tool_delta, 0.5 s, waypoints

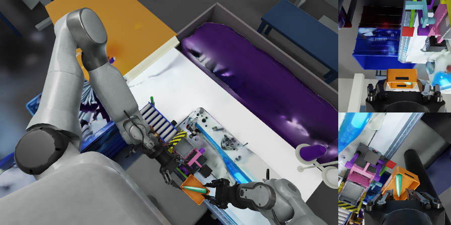R 126 847 11, -45 89 9, -17 2 -99, 29. L 68 884 42, 64 51 -58, 67 1 74, 68. Camera 1086, 0 94 34, 100 0 0

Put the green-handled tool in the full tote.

R500501500500500501501 L522482465507515506459
